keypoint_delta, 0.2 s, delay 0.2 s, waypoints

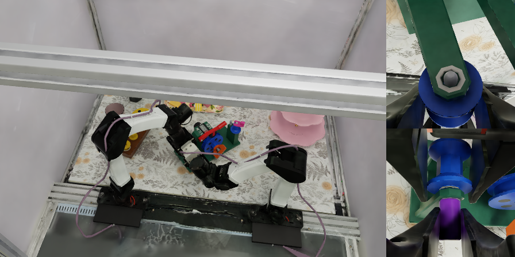R 4 1153 757, -39 34 85, 78 -37 51, 18. L -12 1163 787, 34 94 -1, 79 -29 54, 39. Camera 1262, 0 78 62, 100 0 0

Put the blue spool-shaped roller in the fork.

R501500501488505491509496505 L500500501507498503494502495
